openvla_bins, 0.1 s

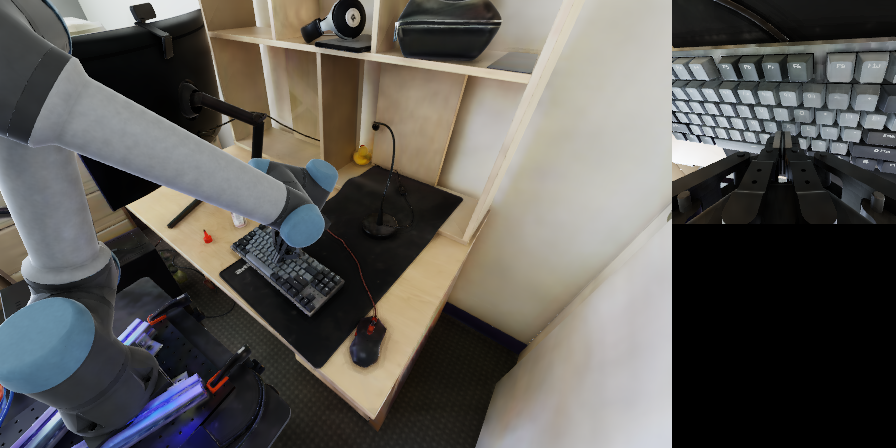R -158 92 761, -45 72 53, 64 67 -36, 1. Camera 630, 0 -75 -66

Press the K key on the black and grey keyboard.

128 129 129 128 128 128 1
